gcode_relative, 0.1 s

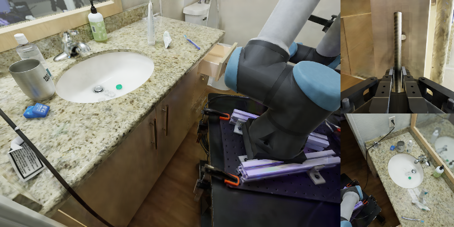R 31 -573 -80, 83 -35 -43, 39 -17 90, 12. Camera 297 349 372, 7 -69 -72, -99 -13 4

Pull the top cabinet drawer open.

G91 G1 X-4.8 Y2.2 Z0.0 A0.0 B0.0 C0.0 S5.7
